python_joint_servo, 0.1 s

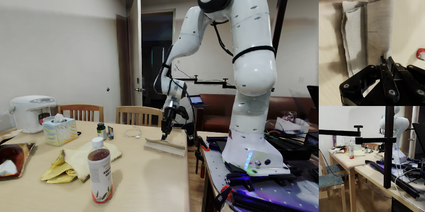R joints -29 13 -5 -150 55 133 -65, 337 -98 68, 15 60 -78, 24 75 62, 9. Camera 272 508 390, 15 -96 -23, -99 -15 1
arm.servo_j([-0.513, 0.231, -0.081, -2.624, 0.954, 2.319, -1.142])
arm.gripper.move(0.009)

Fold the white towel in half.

arm.servo_j([-0.621, 0.410, -0.061, -2.490, 0.969, 2.207, -1.293])
arm.gripper.move(0.000)
